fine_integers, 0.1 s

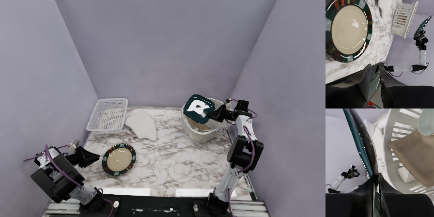R 469 -325 258, 59 74 -32, 9 -45 -89, 6. L 198 349 167, 63 -62 -46, 33 -33 89, 19. Camera -127 -23 902, 71 1 -71, 3 -100 2
46942,-32498,25754,-19359,3031,-6937,625,19837,34938,16676,19269,8069,4917,1879

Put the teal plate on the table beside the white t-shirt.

42776,-28570,26477,-19221,2890,-5895,0,19835,34932,16679,19267,8070,4914,1759
